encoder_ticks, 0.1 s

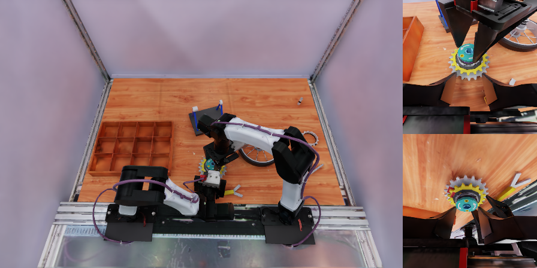R joints 50 107 80 -65 -1 107, 196 -19 68, -4 -1 -100, -85 -53 4, 59. L joints -92 108 45 -5 -75 -66, 141 -10 34, 96 -13 -26, -14 -99 -1, 69. Camera -181 8 936, 51 3 -86, 2 -100 -2
2613,3264,2956,1312,2042,3270,59,999,3276,2561,1989,1199,1292,69

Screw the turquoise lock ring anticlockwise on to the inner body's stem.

2615,3265,2955,1314,2042,3271,18,999,3276,2561,1989,1199,1292,27
